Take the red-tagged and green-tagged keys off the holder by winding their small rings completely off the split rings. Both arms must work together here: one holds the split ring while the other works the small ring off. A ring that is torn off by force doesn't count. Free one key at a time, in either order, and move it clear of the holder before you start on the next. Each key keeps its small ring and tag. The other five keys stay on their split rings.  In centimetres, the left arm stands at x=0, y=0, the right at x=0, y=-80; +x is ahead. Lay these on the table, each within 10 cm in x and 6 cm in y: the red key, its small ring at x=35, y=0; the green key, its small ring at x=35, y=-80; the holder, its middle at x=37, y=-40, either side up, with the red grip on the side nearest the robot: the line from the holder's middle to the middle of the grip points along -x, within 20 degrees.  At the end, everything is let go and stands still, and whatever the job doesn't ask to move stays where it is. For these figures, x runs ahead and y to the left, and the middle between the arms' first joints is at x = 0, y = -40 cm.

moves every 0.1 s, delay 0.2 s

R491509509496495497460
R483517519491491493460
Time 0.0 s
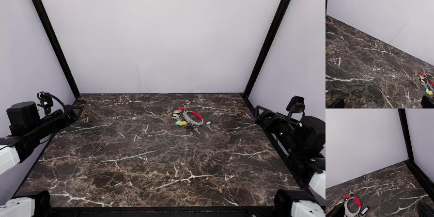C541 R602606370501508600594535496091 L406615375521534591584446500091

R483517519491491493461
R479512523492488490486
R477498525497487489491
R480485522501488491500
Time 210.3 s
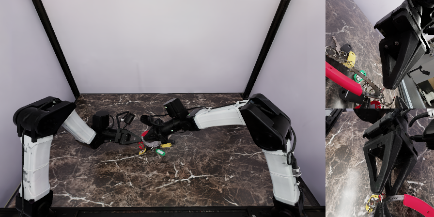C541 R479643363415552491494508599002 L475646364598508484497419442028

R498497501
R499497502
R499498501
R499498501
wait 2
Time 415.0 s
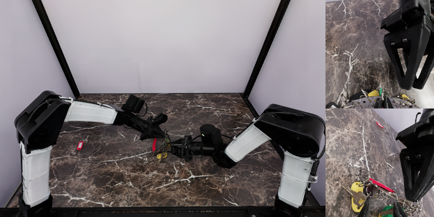C541 R505648357409531526499435576031 L502643367584553492489502401002

R498492506503501502500 L499499494497502499499
R497492504503500502500 L498501496
R497492503502500502500 L498502498
R498493503 L498502498
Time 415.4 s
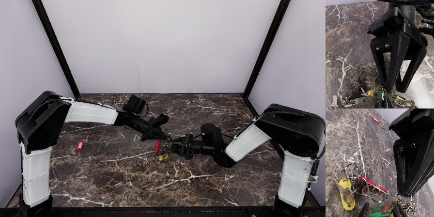C541 R506648359410532530502434575031 L503642365585551487485500401002

R498493502 L498502498
R498494502 L498502498
R498494502 L498502498
R498495502 L499502498
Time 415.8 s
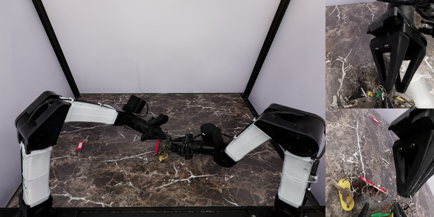C541 R506648359410531530502434575031 L503642365585551487485500401002

R498495501 L499502497
R499496501 L499502497
R499496501 L499503497
R499496501 L499503497
R499496501 L499503497
R499496501 L499503497
R499496501 L499502498
R499496502 L500503498
R499496502 L500502498
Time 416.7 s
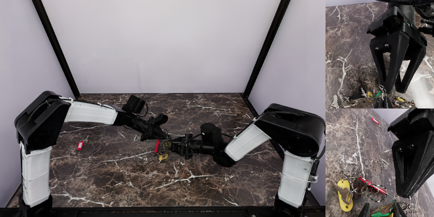C541 R506648359410531530502433575030 L503642365585550487485500401002

R499496501 L500503498
R499497501 L500503498
R499497502 L500502498
R505495499 L500502498
R510494497 L500502498
R511494496 L500502498
R513493496494502504500 L499502498
R515493496487505506500 L499502498
R514495498479506508500 L499503499
R512499499474505508500 L500502499
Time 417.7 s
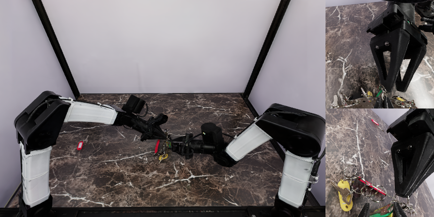C541 R506646359409530529502434575030 L503642365585550487485500401002

R511504498470504508500
R508515493465501506500 L502496506
R505522486462498505500 L501494512503498498499
R504525484461497504500 L500494513504498497499
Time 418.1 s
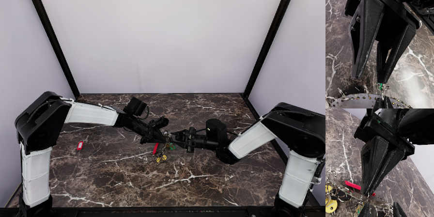C541 R508640363408523533516446583030 L503644361584552483483496402002

R504528484460497503500 L501494512504498497499
R504531484459496503500 L502494511503499497499
R504534484458496503500 L502494510503499498499
R504537483457496502500 L502495508502499498499
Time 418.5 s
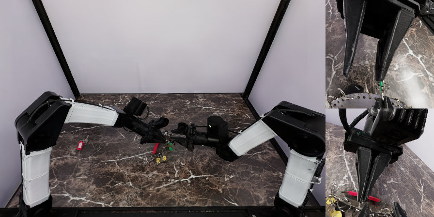C541 R508637364406519529522469592030 L503644361584552484483496402002

R504536483457496502500 L502496506
R503533483457496503500 L502498503
R503532484458496503500 L501500502
R504532484458496503500 L501500501
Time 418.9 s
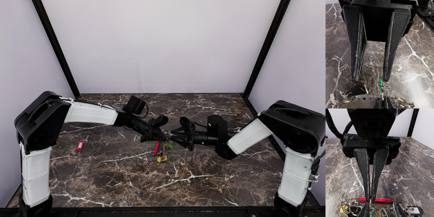C541 R508638365404518523523497597030 L503643363585551485484498401002

R504532484458496503500
R504531484458496503500
R504530484458496503500 L500502499
R504529485458496504500 L500502499
